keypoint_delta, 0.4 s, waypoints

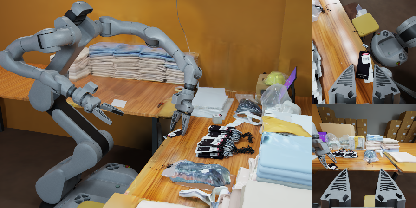R -192 666 1629, 85 41 -32, -34 -3 -94, 119. L 120 833 1851, -24 94 -22, -68 0 73, 75. Camera 850, 0 34 94, 100 0 0

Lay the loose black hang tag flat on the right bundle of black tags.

L499500500504500496498500503
